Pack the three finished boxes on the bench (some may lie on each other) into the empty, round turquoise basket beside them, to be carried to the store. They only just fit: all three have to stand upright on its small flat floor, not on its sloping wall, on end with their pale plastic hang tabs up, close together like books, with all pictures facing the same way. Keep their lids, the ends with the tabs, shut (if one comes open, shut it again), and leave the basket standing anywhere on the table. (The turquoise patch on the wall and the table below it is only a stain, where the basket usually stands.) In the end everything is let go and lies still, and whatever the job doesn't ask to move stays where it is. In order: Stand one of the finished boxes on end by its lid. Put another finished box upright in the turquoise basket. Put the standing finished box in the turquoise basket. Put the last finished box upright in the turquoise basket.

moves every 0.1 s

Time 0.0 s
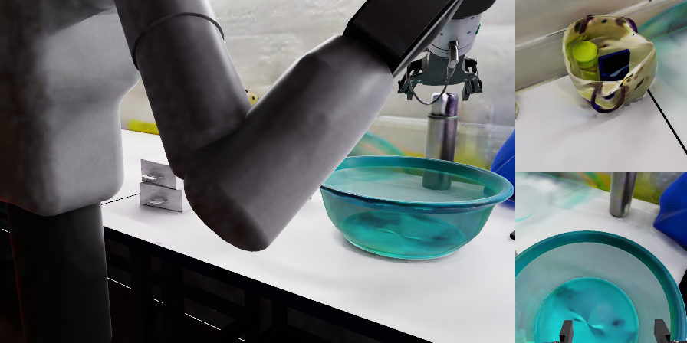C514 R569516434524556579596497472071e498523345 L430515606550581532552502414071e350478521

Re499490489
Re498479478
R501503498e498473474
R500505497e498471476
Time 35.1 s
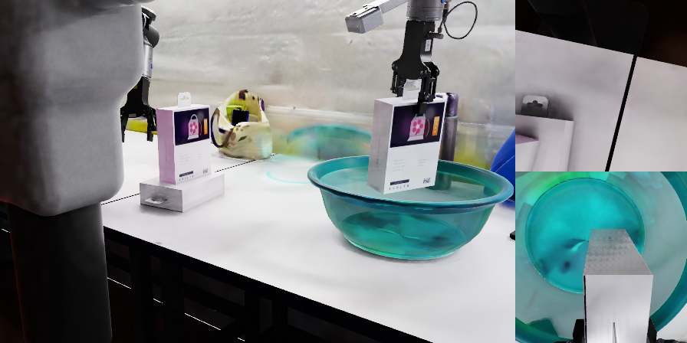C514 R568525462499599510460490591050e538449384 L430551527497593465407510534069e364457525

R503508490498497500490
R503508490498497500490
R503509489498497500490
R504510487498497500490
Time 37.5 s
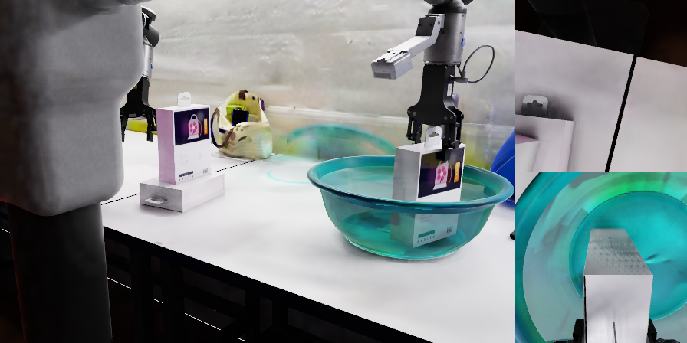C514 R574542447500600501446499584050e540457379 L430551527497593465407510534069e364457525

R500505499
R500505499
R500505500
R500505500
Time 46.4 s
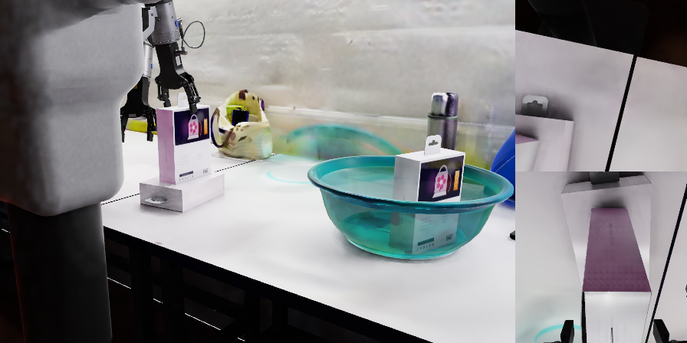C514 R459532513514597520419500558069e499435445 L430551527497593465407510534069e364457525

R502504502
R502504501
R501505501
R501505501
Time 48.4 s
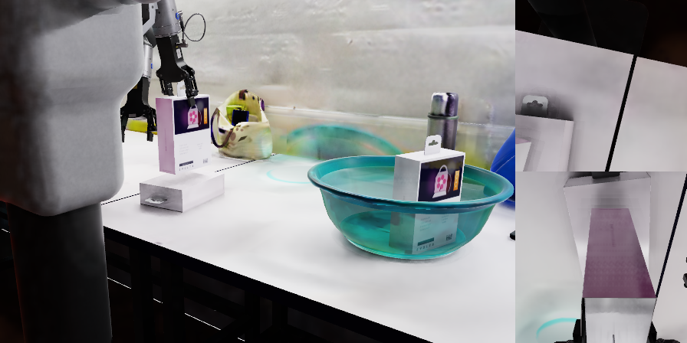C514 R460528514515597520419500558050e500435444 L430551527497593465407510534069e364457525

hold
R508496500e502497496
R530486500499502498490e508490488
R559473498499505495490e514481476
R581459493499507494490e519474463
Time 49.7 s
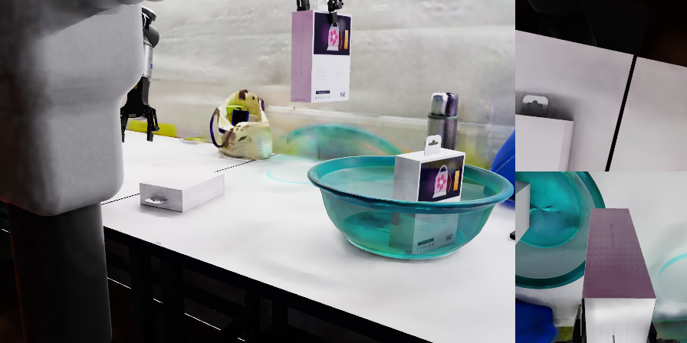C514 R531486484518597515430502571050e516418397 L430551527497593465407510534069e364457525

R508492493e501500489
R501498498
hold
hold
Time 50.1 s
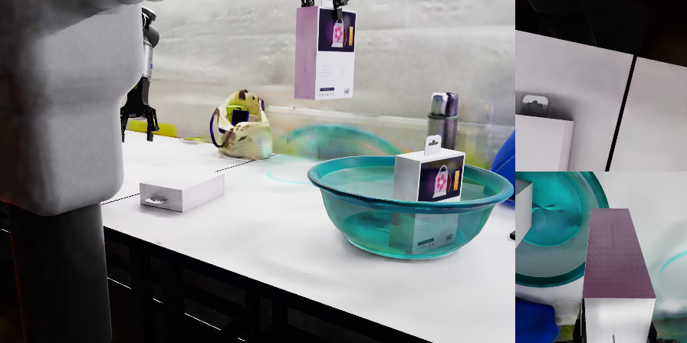C514 R532485483517597516430501571050e517419394 L430551527497593465407510534069e364457525

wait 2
R505506498500501500490e504504499
R517524493499503500490e516514496
R527547486499504500490e529527491
R530562480499504501490e536538485
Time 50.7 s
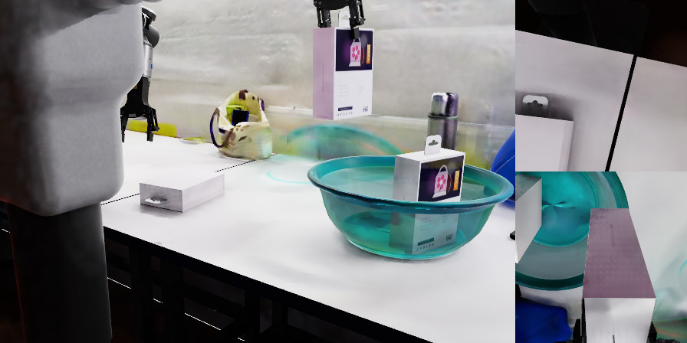C514 R542497479521597515433503574050e523425391 L430551527497593465407510534069e364457525

R526564477499504501490e534541483
R519555480500503501490e526537484
R508537487e515525489
R501516495e506511496
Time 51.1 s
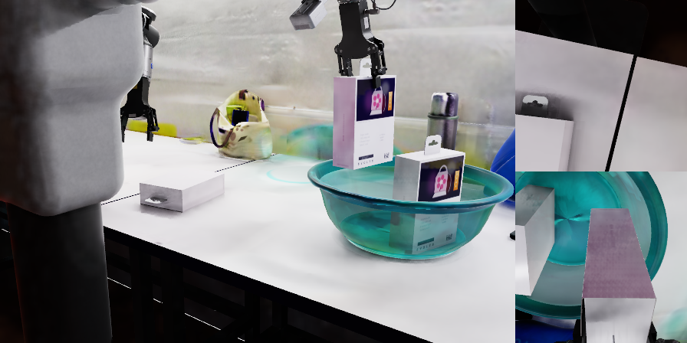C514 R549515472521597514436503577050e533437386 L430551527497593465407510534069e364457525

R499503500
hold
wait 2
R503505498500501500490
R506509496500502500490
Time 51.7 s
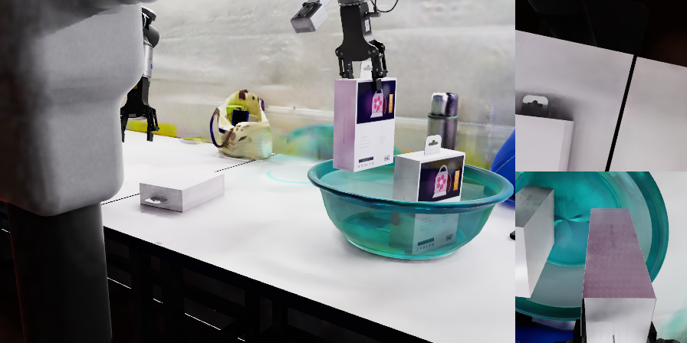C514 R550517472521597514436503577050e533438385 L430551527497593465407510534069e364457525

R507512493499503500490
R507513493
R507513494499502500490e507514497
R506511494499503500490e507514497
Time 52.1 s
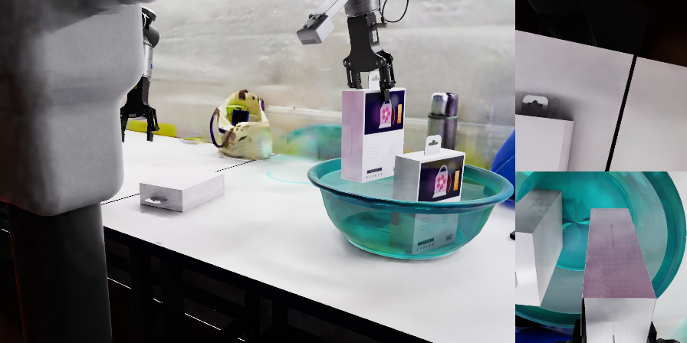C514 R553521470522597512439504579050e535442384 L430551527497593465407510534069e364457525

R505512494
R507511493499502499490
R506512493499503500490
R506512493499503500490
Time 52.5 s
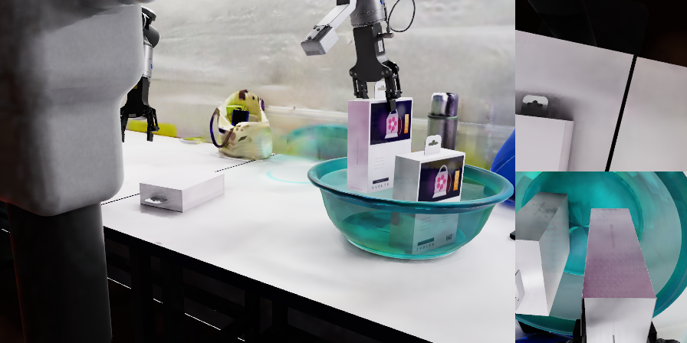C514 R556525467523597511442505581050e536445383 L430551527497593465407510534069e364457525

R507512493
R507512493499502499490e505513496
R507513492499503499490e505514496
R505512494
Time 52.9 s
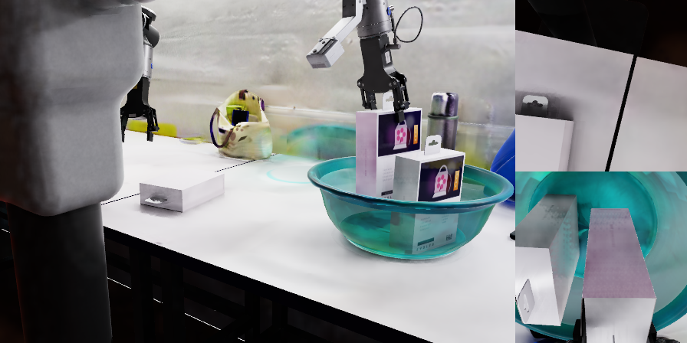C514 R560530465525596509445506583050e538449382 L430551527497593465407510534069e364457525

R504512494
R504513494499501500490
R504514494
R504512495
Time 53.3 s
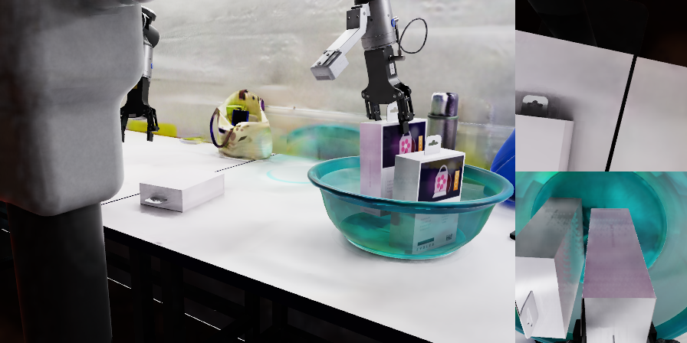C514 R561534463525596509446507584050e538451381 L430551527497593465407510534069e364457525

R504510495
R503510495500501500490e503511497
R503509496e503512497
R501509496
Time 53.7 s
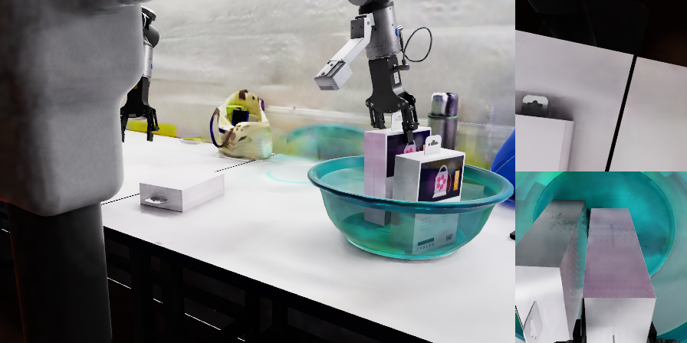C514 R563538461526596509446507584050e539454379 L430551527497593465407510534069e364457525

R501507497499501500490
R501506498
R501506498
R501506498
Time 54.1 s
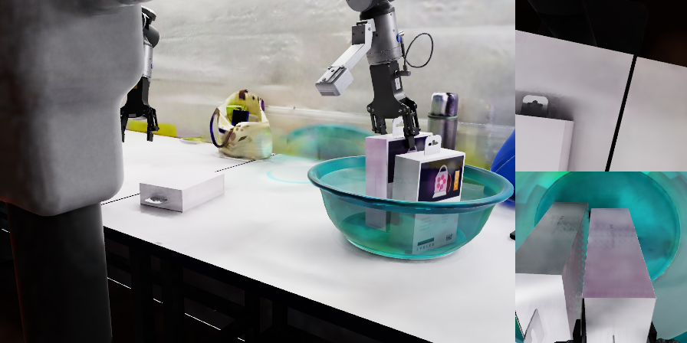C514 R563540460526596508447507584050e540455379 L430551527497593465407510534069e364457525

R500505498
R500505499
R500505499e502507499
R500505498e502508498
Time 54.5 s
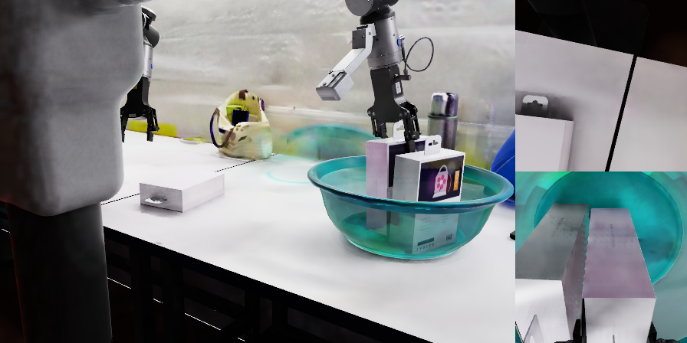C514 R564542460526596508447507585050e540456379 L430551527497593465407510534069e364457525

R500506498
R500505499
R500504499
R500504499
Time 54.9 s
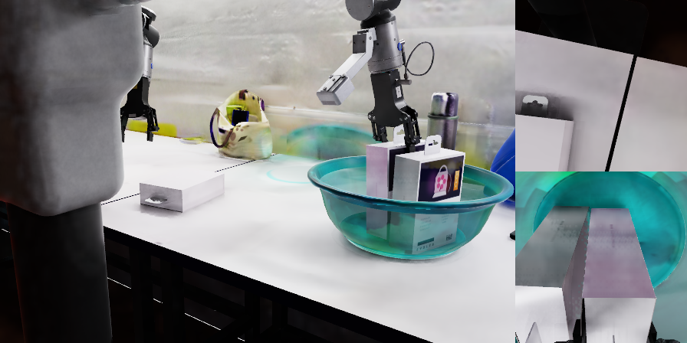C514 R564543460526596508447507584050e540457379 L430551527497593465407510534069e364457525

R500505499
R500506499
R500505499
R500503499
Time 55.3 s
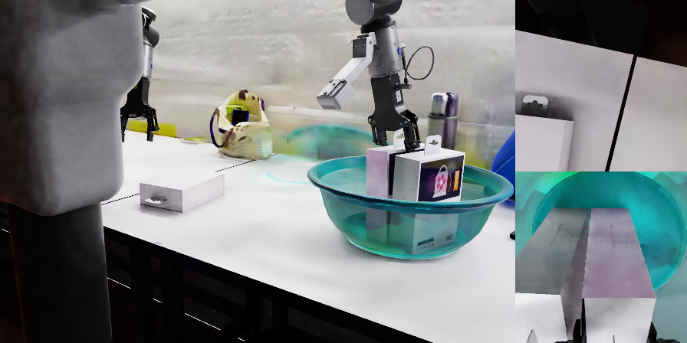C514 R564545460526596508447507584050e540458379 L430551527497593465407510534069e364457525

hold
hold
hold
R500501499500500500514
hold
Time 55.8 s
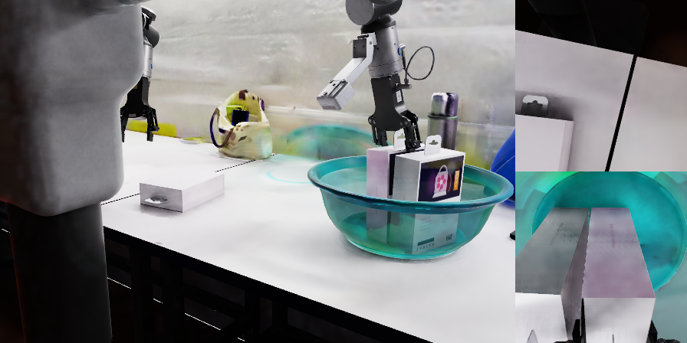C514 R564545459526596508447507585056e540458379 L430551527497593465407510534069e364457525

hold
R499500500500500500493
R499500500500500500491
R500500500500500500494
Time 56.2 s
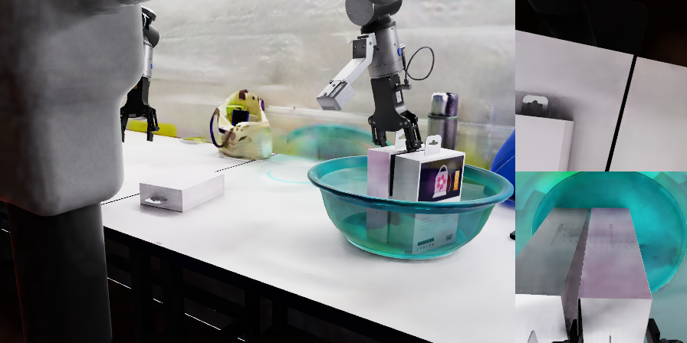C514 R564545459526596508447507585054e540458379 L430551527497593465407510534069e364457525

hold
hold
hold
R498489499
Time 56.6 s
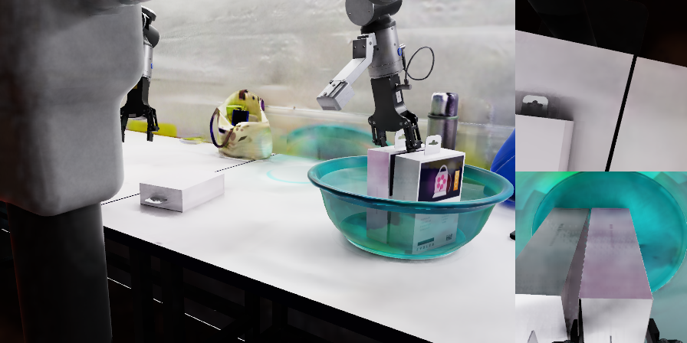C514 R564545459526596507447508585054e540458379 L430551527497593465407510534069e364457525

R497478499
R497462501
R496452501
R498447503
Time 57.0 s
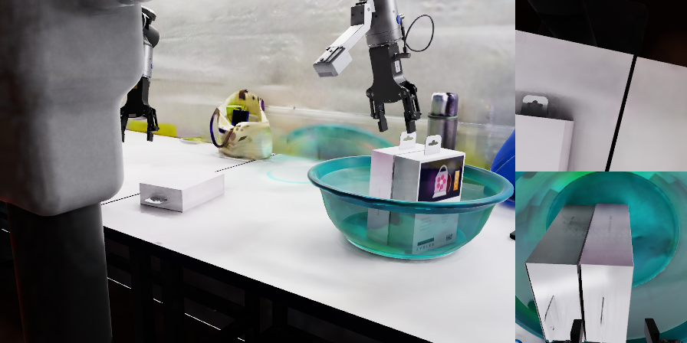C514 R562530458525597506447508585054e539454376 L430551527497593465407510534069e364457525

R501447504
R503467504e494481501
R503487503e496489501
R501498500
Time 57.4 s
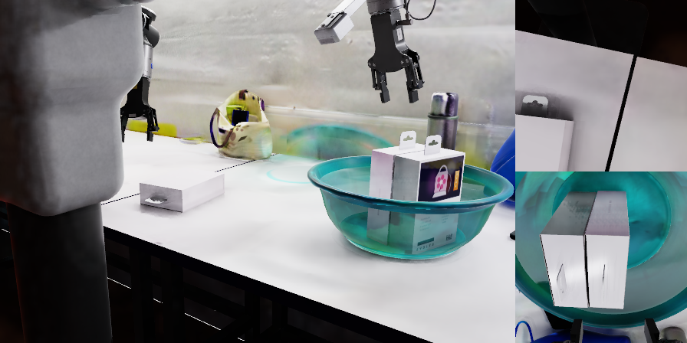C514 R562520459526596508447508585054e537449376 L430551527497593465407510534069e364457525

hold
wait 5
L502501496e501500500
L510504487502502501500e507500502
L518508474505504503500e515500504
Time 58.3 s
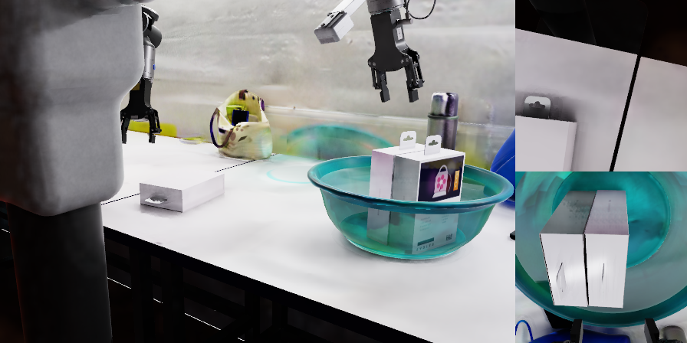C514 R562520459526596508447507585054e537449376 L432552524496594468407508535069e366457525

L525510462507505503500e522500505
L526511453509507502500e526501505
L525511449509508501500e528502505
L522509448508508499500e528503504
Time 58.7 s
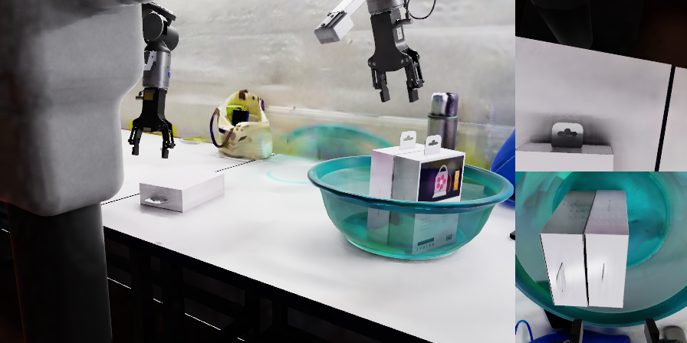C514 R562520459526596508447507585054e537449376 L443557507492598482409500543069e376457527

L518506452508507498500e525504503
L513504460506505497500e519504502
L507502474503504498500e512502501
L502501489e504501500
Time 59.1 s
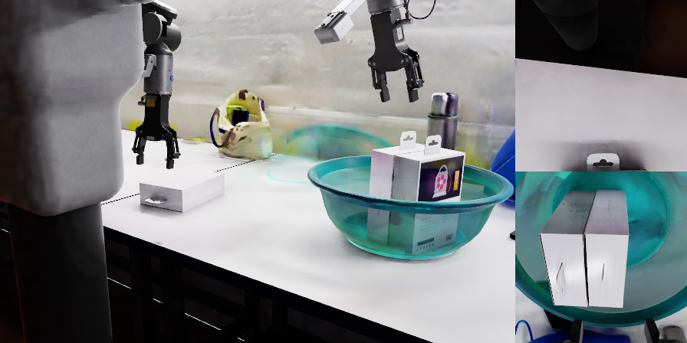C514 R562520459526596508447507585054e537449376 L448558494494599490412499548069e383458528

L500500498
hold
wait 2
L499514498
L499528497
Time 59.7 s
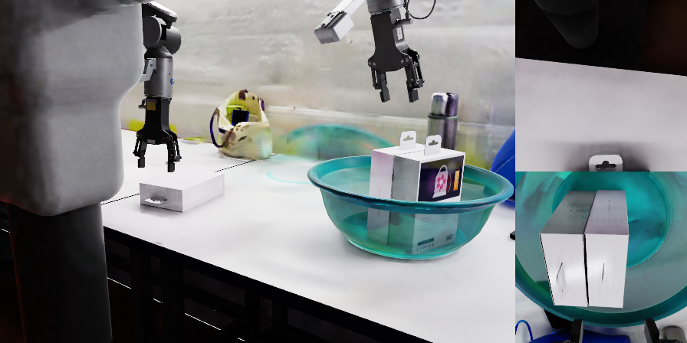C514 R562520459526596508447507585054e537449376 L448561494494599490413500548069e384460528

L496532496
L496528497e512505501
L497523497e511503500
L498512500
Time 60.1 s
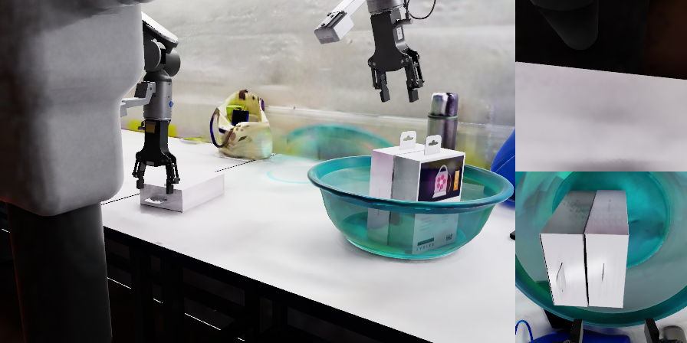C514 R562520459526596508447507585054e537449376 L447571493494599490413500548069e388463529

L499510499
L500512500
L498512499
L499510499
